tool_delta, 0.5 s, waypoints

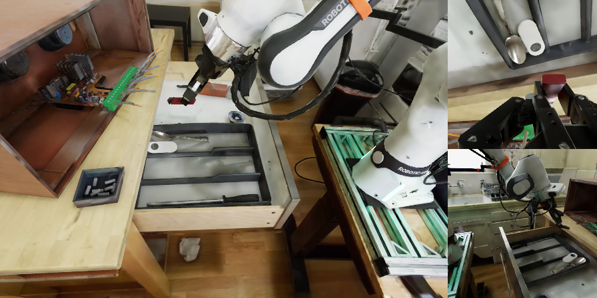R -80 350 493, -51 85 11, -24 -2 -97, 23. Camera 414, 4 74 67, 100 -6 0

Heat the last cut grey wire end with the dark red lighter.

R478501515500500496477
